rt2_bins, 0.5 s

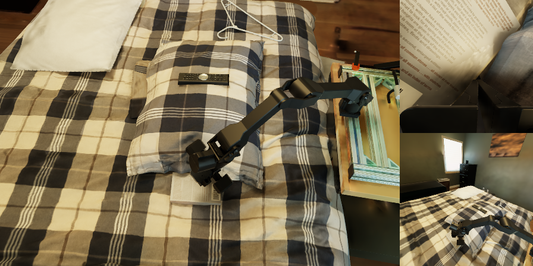R 481 284 73, 41 -13 -90, 72 -56 40, 0. Camera 381 857 1084, 11 -59 -80, -98 -18 0

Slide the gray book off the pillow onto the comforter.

0 126 126 128 114 123 127 255
